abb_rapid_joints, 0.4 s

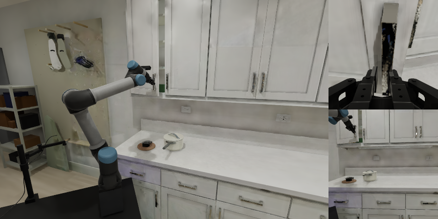R joints -162 -108 92 -132 -74 -10, 411 352 647, 69 52 -51, 60 -80 0, 14. Camera 34 -975 724, 34 91 -22, 94 -34 0
MoveAbsJ [-161.6,-107.9,91.9,-132.4,-73.8,-9.7], vmax, fine, tool0;
g_MoveTo 13.6;

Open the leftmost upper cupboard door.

MoveAbsJ [-154.2,-116.4,97.1,-130.7,-87.4,-1.6], vmax, fine, tool0;
g_MoveTo 0.0;
